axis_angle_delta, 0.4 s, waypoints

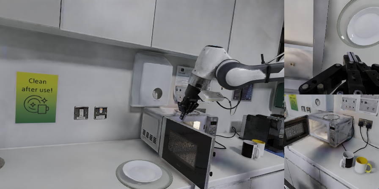R 482 395 302, 34 3 -94, -10 99 0, 0. Camera -121 975 474, 86 -50 -10, -49 -87 11

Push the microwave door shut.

position: -0.4 -0.9 -5.7; rotation: 0.61 -0.78 -0.12 0.4
